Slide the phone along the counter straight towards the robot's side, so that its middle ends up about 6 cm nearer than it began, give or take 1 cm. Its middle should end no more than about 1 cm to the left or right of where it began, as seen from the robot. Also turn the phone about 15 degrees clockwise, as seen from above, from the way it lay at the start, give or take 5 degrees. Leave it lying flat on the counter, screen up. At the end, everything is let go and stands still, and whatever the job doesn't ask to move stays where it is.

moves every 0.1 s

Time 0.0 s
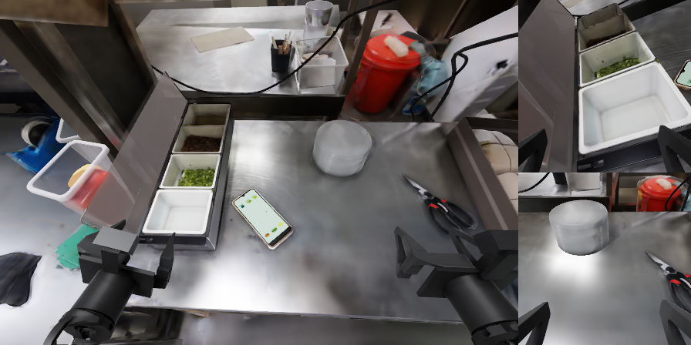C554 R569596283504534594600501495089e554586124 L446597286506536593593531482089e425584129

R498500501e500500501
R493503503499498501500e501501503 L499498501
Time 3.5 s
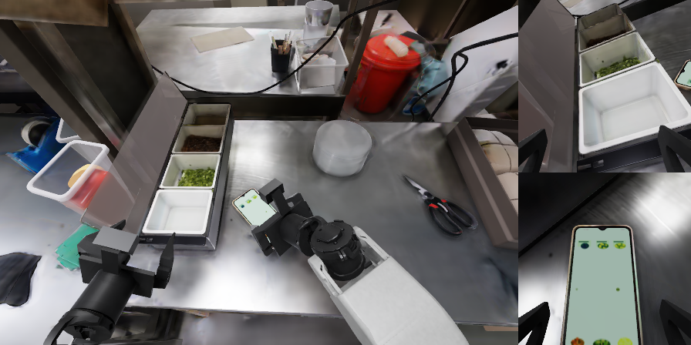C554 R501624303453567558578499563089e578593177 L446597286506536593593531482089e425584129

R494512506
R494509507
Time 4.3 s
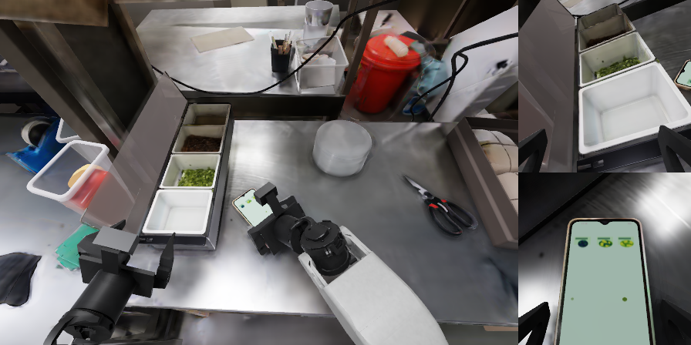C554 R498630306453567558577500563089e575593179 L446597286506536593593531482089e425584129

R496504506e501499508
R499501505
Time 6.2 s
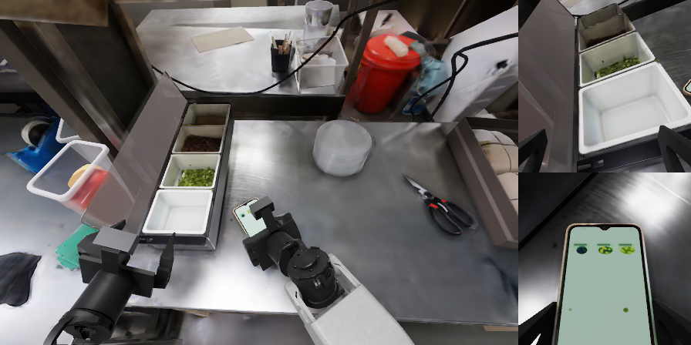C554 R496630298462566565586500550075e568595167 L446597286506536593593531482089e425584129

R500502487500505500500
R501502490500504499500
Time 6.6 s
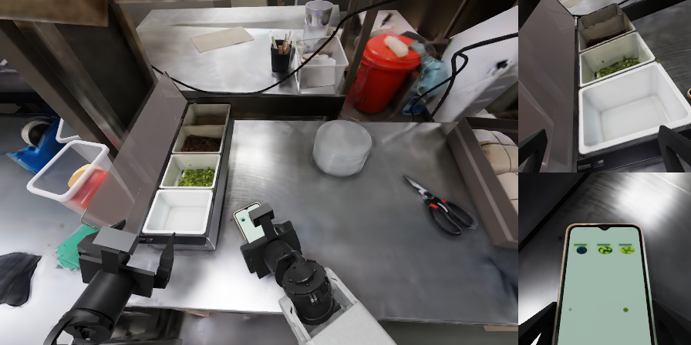C554 R496630295466566567589501545075e564595162 L446597286506536593593531482089e425584129

R501502490500504499500e498500490
R501502490500503499500e499499491
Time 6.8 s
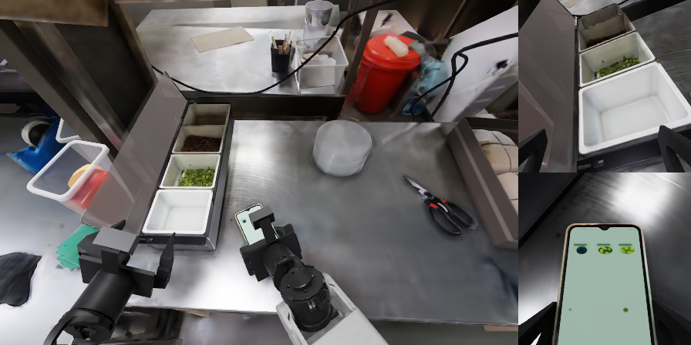C554 R497630294469566568591500542075e563595160 L446597286506536593593531482089e425584129

R501501493500502500500
R499500495
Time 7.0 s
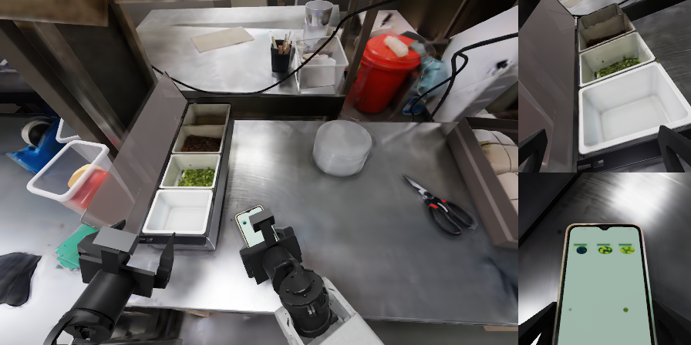C554 R497630293469566568591500541075e563595159 L446597286506536593593531482089e425584129

R500502497
R501502498
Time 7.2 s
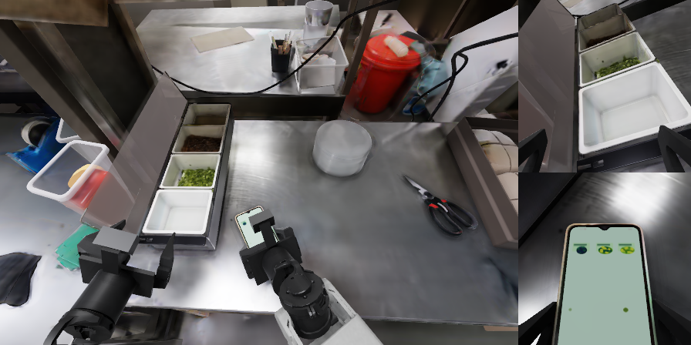C554 R497630292469566568591500541075e563595159 L446597286506536593593531482089e425584129

R501502498
R500501499
R500502498
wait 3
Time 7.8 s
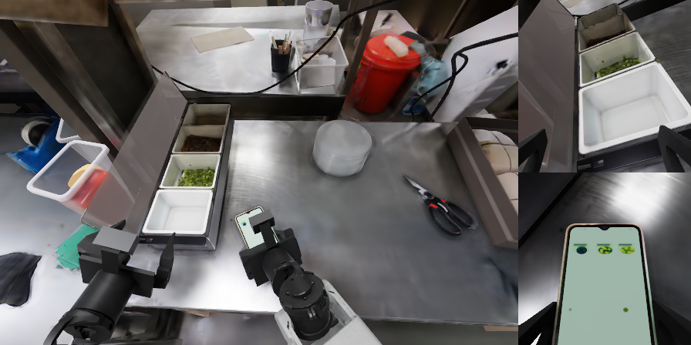C554 R497630292469566568591500541075e563595159 L446597286506536593593531482089e425584129

hold
hold
R500500501500500499516
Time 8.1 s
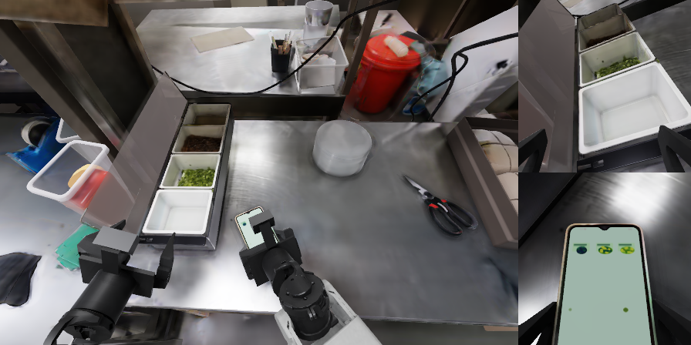C554 R497630292469566568591500541076e563595158 L446597286506536593593531482089e425584129

R500499501500500499516
R501499501500500500512
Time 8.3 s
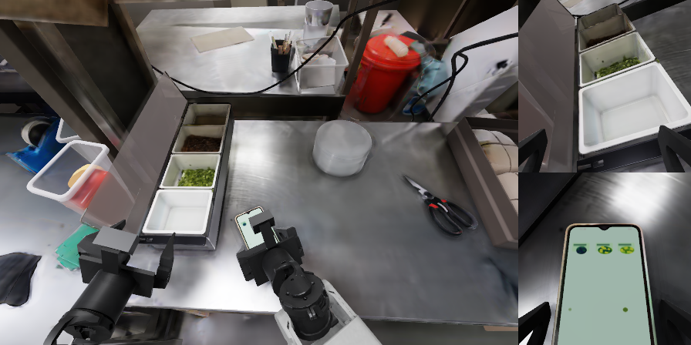C554 R497630292469566568591500541088e563595158 L446597286506536593593531482089e425584129

hold
hold
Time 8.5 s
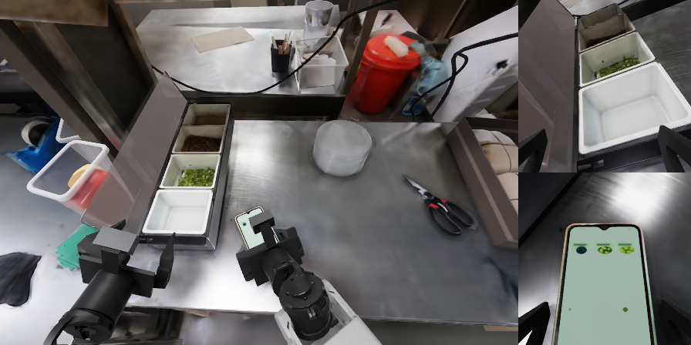C554 R497630292469566568591500541089e563595158 L446597286506536593593531482089e425584129

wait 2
R502488496
R504476491
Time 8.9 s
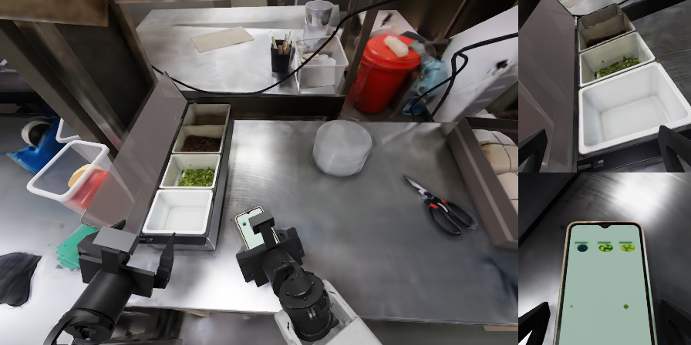C554 R496628291469567568591500541089e563595158 L446597286506536593593531482089e425584129

R509463481
R514461473
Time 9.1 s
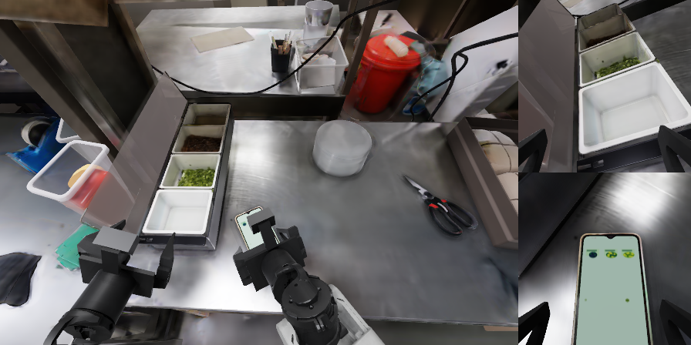C554 R497620288468566568591501541089e564594155 L446597286506536593593531482089e425584129

R516471471
R513481474
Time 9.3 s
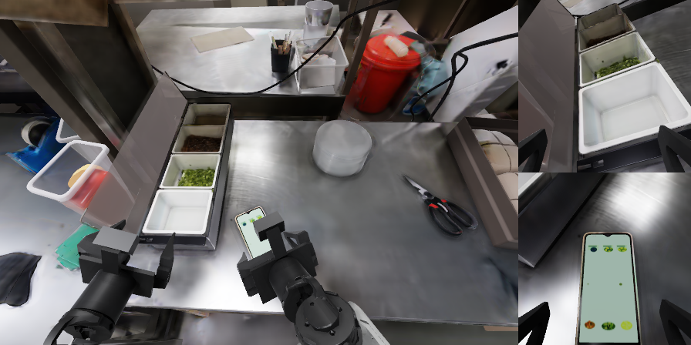C554 R500613282468565569591500541089e566594150 L446597286506536593593531482089e425584129

R507493485
R503499494e508499498
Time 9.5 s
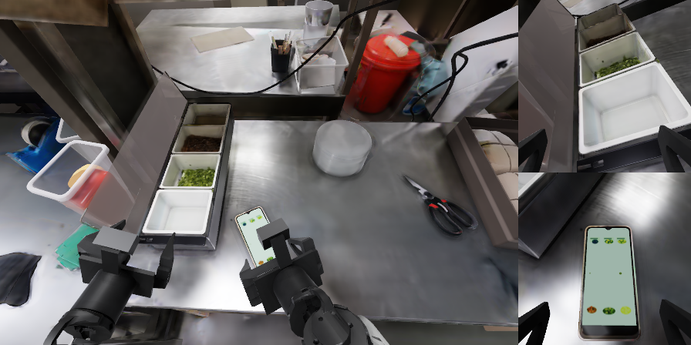C554 R501612279469566569591500541089e568593147 L446597286506536593593531482089e425584129

Re505500502
hold
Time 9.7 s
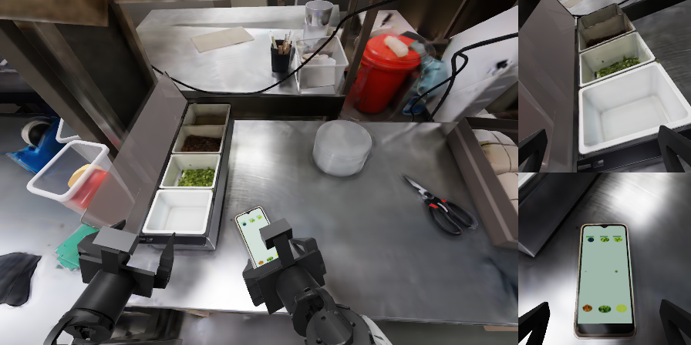C554 R502612280470566569591500541089e569593148 L446597286506536593593531482089e425584129

hold
hold
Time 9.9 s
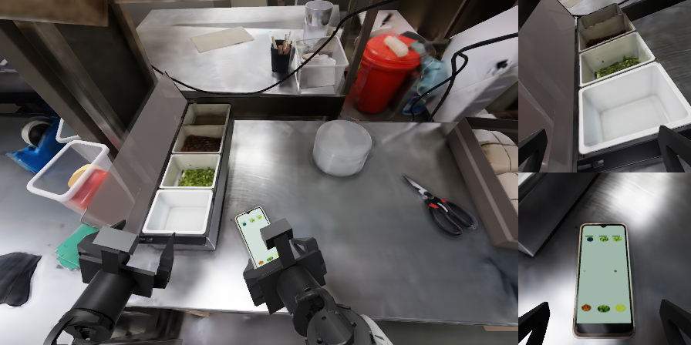C554 R502613280470566569591500541089e569593148 L446597286506536593593531482089e425584129

hold
hold
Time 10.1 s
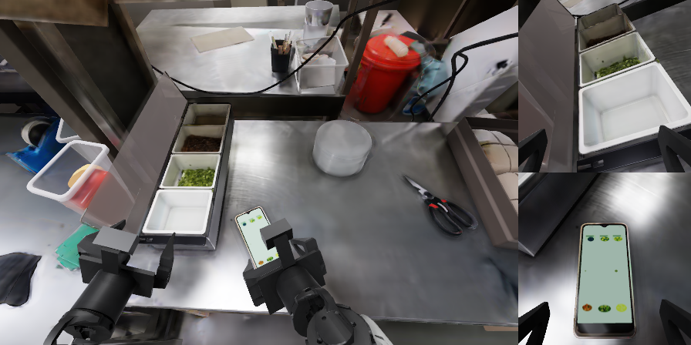C554 R502613280469566568591500541089e569593148 L446597286506536593593531482089e425584129

hold
hold
